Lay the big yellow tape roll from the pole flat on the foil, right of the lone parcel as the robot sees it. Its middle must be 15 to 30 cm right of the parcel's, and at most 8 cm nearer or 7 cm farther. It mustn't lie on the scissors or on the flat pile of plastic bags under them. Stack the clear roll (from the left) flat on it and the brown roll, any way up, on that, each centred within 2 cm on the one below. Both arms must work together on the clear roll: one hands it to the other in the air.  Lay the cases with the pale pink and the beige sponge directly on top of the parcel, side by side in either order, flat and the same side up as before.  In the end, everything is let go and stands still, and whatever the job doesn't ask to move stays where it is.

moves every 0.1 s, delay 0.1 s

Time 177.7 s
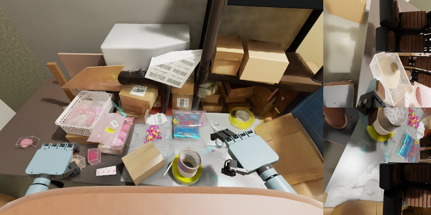C549 R555635312499600498488498401106e640610251 L412650312485599494462500593038e391614195 E500547

L564489496500532501490e486508516
L563491505500532500490
L563492512500532499490
L561495521501530500490e523531554
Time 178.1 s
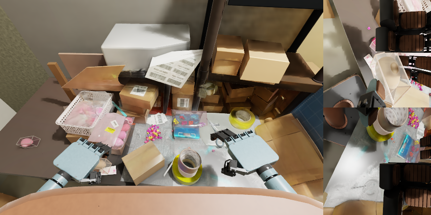C549 R555635312499600498488498401106e640610251 L441647310484599500512502599038e385617204 E500547

L560498527502530500490e521528568
L560498530501530499490
L559499532501530499490
L554498530501528499490
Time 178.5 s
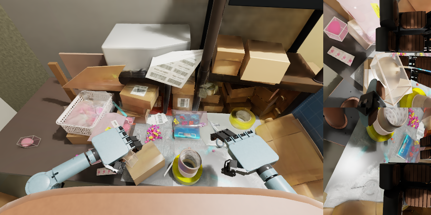C549 R555635312499600498488498401106e640610251 L466647320486599508555501584038e393627232 E500547

L550498525500526499490
L534498518501518500490
L521497512501511500490
L510500505500505500490
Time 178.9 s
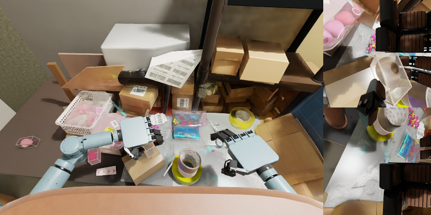C549 R555635312499600498488498401106e640610251 L484647329489599513579500561038e401625258 E500547

L503499502
hold
hold
L500507501499499498490
L499513502499497496490
